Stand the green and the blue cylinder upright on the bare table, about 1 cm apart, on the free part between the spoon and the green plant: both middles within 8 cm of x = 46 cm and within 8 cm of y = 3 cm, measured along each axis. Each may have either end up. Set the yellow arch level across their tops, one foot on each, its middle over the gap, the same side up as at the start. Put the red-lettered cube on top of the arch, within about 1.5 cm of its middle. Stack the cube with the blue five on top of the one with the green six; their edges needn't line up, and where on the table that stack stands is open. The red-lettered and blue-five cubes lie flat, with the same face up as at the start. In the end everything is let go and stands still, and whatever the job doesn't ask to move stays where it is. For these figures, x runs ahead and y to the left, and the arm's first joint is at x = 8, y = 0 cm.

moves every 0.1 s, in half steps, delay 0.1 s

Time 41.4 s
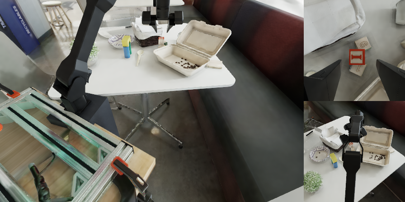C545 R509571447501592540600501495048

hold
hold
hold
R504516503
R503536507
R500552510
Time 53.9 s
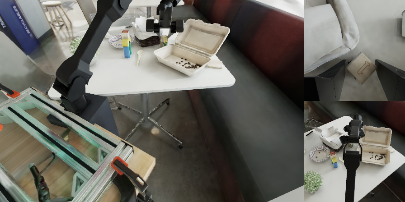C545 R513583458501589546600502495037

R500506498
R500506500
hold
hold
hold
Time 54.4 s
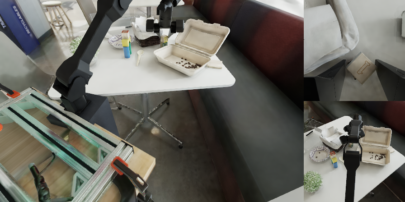C545 R513583458501589546600502495037

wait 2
R500498500500500500520
R500496500500500502520
R499488494500500502519
R502476488
R501452478
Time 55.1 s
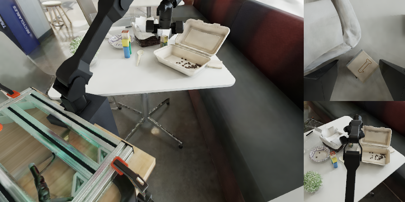C545 R513583457499590544600504495055

R500438470
R497424463
R500418460501500496500
R499432465
R500446476
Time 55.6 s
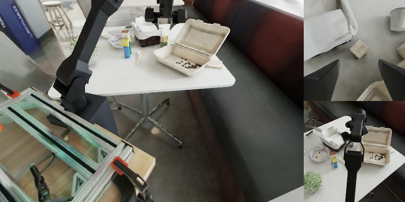C545 R513566448500589545600503494054

R502474488
R500486498
R500494502
R500494502
R500494500
R500494500
R500496500
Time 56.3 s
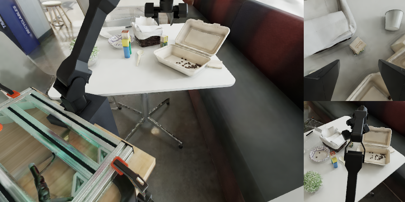C545 R513563446500589545600502494054

hold
hold
hold
hold
hold
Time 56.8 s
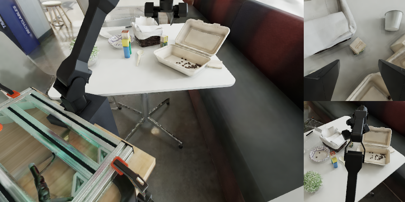C545 R513563446501589545600502494054

hold
hold
hold
hold
hold
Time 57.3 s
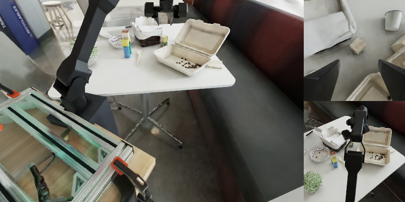C545 R513563446501589545600502494054

hold
hold
hold
hold
hold
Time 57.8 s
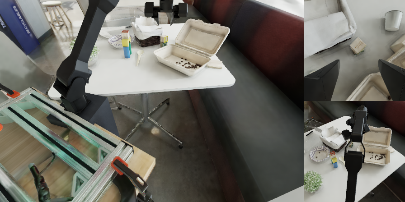C545 R513563446501589545600502494054

done
